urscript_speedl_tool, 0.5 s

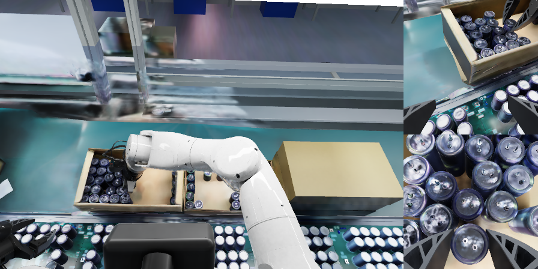R -248 774 483, -42 90 13, -9 -18 98, 35. L -456 724 285, 28 60 75, 93 3 -37, 90. Camera 951, 3 73 69, 100 -3 0

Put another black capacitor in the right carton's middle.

speedl(in_tool([-0.088, 0.001, -0.215, -0.09, 0.00, 0.17]), a=5) # right
rq_move(193) # right
speedl(in_tool([0.000, 0.000, 0.000, 0.00, 0.00, 0.00]), a=5) # left
rq_move(0) # left
